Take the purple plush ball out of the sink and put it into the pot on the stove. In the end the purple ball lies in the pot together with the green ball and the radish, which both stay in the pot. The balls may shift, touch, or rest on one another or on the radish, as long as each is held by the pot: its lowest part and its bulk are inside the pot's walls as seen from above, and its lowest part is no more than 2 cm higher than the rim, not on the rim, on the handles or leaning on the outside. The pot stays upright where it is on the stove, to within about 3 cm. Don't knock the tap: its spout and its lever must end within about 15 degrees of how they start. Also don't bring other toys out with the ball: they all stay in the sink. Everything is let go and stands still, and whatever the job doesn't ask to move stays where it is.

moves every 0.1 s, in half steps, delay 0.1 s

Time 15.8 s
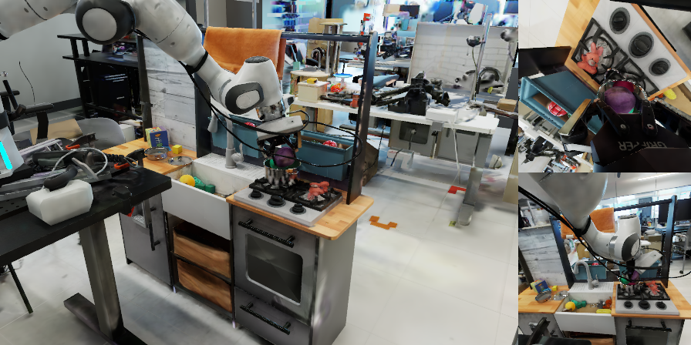C524 R528625551526595518404528494064e416508500

R512514505
R512510505
R511506503
R509506504
R506506503
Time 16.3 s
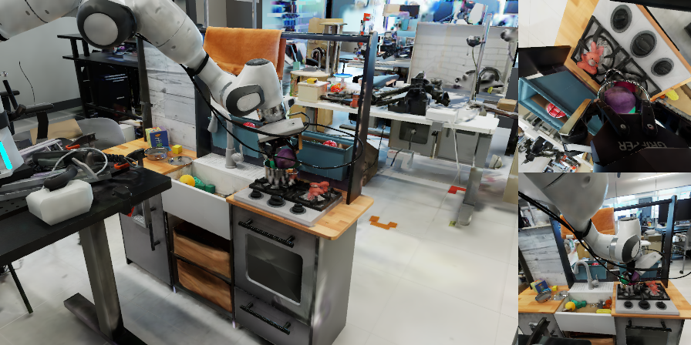C524 R529626551527595518404528494064e416511500

R504506502
R503504501
hold
hold
hold
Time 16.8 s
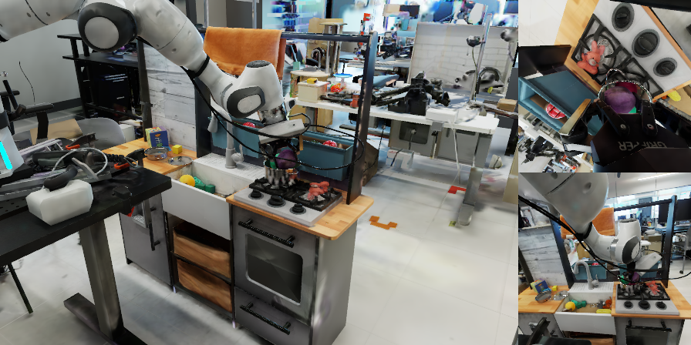C524 R529627552527595518404529494064e416512500

hold
hold
R500498500500500500525
R500498500500500500525
R500498500500500500525
R498498501500500500518
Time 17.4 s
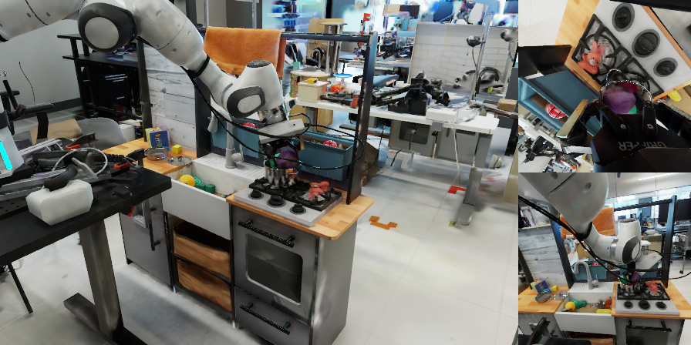C524 R530627552527595518404529494074e416512500

R497496499500500500510
R497496499
R493480495
R489464493
R478432485
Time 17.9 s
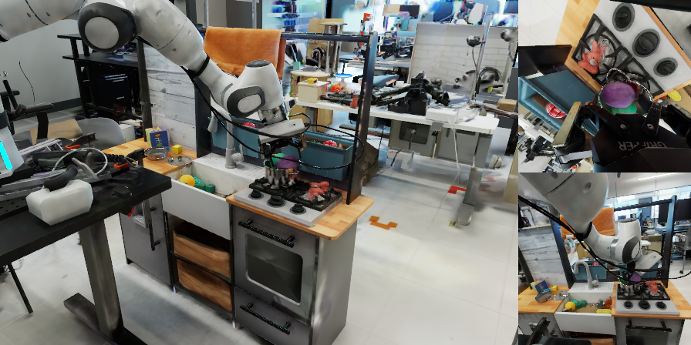C524 R530627552527594518404529494089e416511500

R465402479
R456388472
R447386468
R446408471
R445434476501504506500
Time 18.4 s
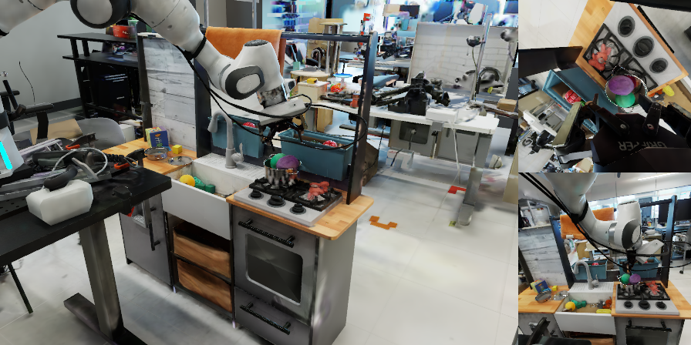C524 R529611550529594518405531492089e415499498

R452464484503504505500
R459484489503504505500
R467494494503504505500
R475496496505504504500
R479494496504506502500
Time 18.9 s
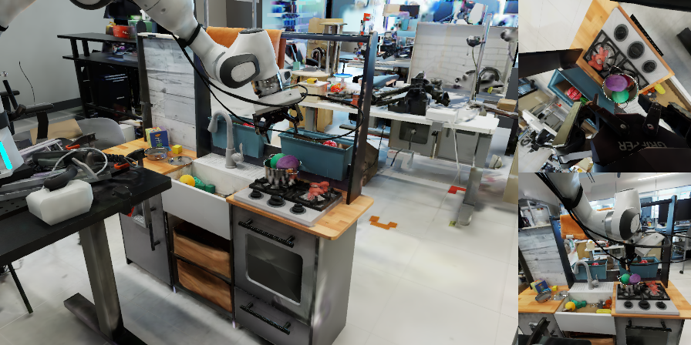C524 R525605548528595517405529491089e412490496

R482492496504506502500
R484492495504504502500
R487494498
R491498500
R496500500
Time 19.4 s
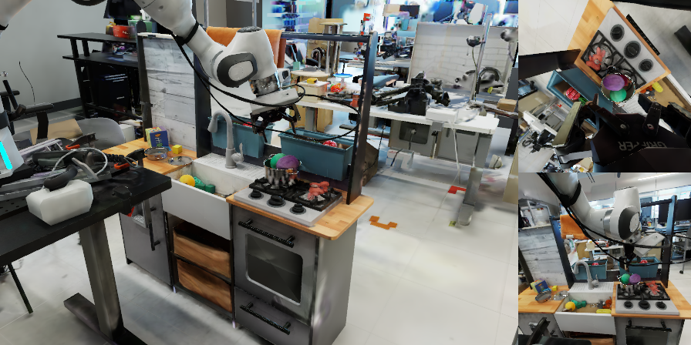C524 R523605547527595518404528493089e412488495

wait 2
R504502502
R505502502
R505502502
R505502502
R505502502
R505502502
R505502502
R505502502
R505502502
R505502502
R503502501
R503504501
R501504502
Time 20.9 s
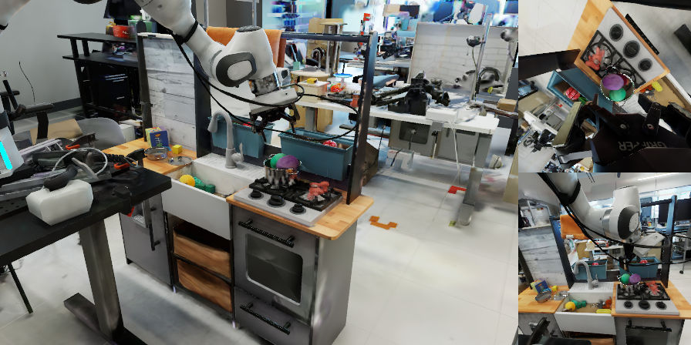C524 R523604547527595518404528494089e412487495

hold
hold
hold
hold
hold
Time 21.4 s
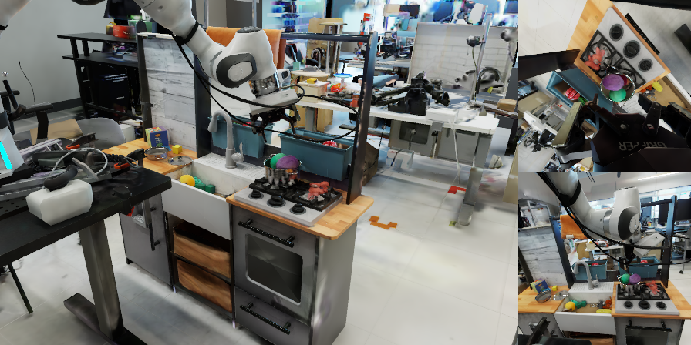C524 R523605547527595518404528494089e412488495

hold
hold
hold
hold
hold
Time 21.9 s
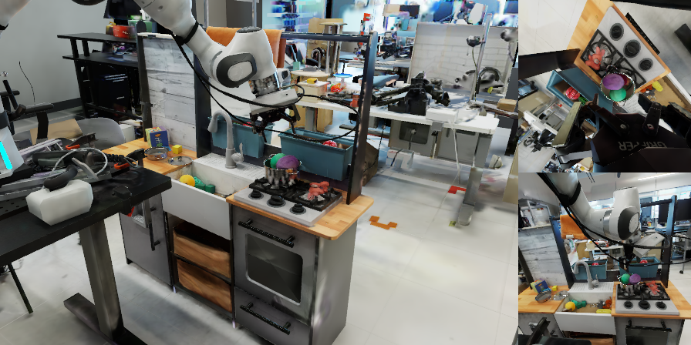C524 R523605548527595518404528494089e412488495

hold
hold
hold
hold
hold
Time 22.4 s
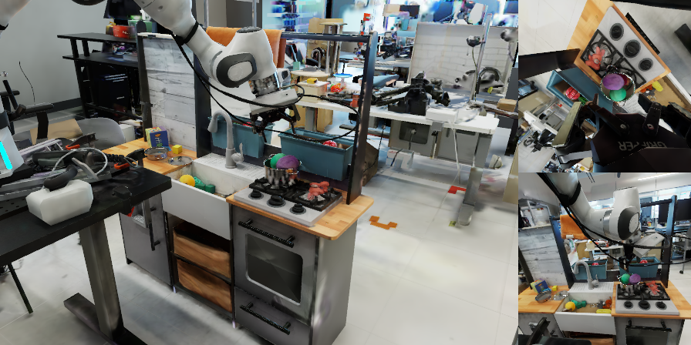C524 R523605548527595518404528494089e412488495

done
